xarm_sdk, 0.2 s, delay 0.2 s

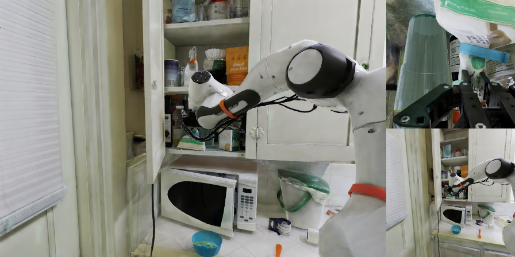R 812 -132 467, 70 -38 -60, 49 87 1, 16. Camera -64 418 568, 85 -52 -11, -52 -85 1
arm.set_servo_cartesian([812.3, -131.7, 467.1, 179.0, 53.0, 150.1])
arm.set_gripper_position(152)

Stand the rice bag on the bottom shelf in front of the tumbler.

arm.set_servo_cartesian([824.3, -121.6, 460.2, 180.5, 53.0, 152.8])
arm.set_gripper_position(0)
